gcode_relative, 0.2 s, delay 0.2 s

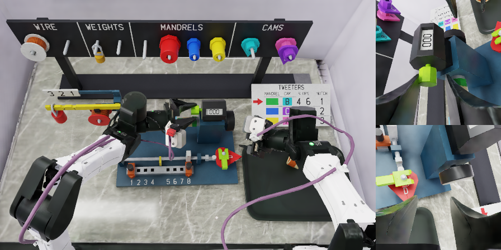R 348 -194 151, 39 77 -50, 90 -22 37, 55. L 404 -40 194, 15 -98 -13, -64 0 -77, 42. Camera -24 5 951, 46 -3 -89, -2 -100 3

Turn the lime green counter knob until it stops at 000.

T1 G91 G1 X-13.8 Y8.3 Z4.5 A-0.6 B5.8 C-12.8 S54.2
T2 G91 G1 X-16.5 Y11.2 Z9.8 A-0.5 B4.7 C3.0 S42.4
